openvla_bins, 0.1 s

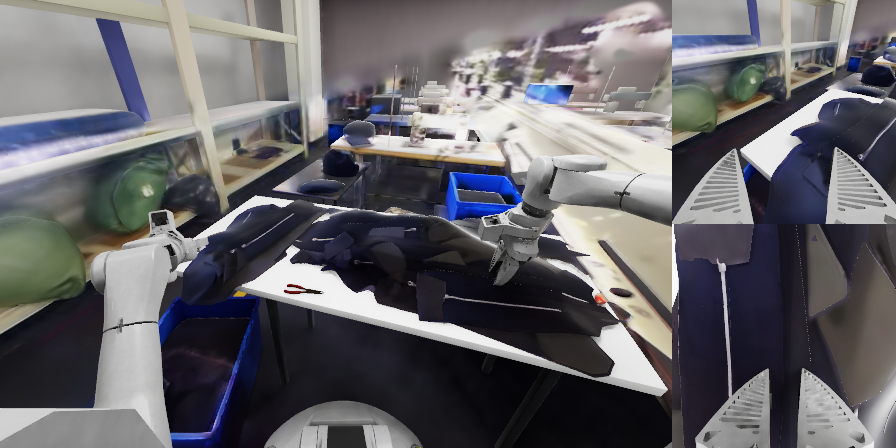R 461 146 778, 4 75 66, 15 -66 73, 38. L -448 61 789, -36 -1 93, 92 -19 35, 119. Base. Camera 582, 0 -87 -50

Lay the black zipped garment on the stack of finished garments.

128 130 127 127 128 128 84 128 128 128 128 128 128 253 128 128 128
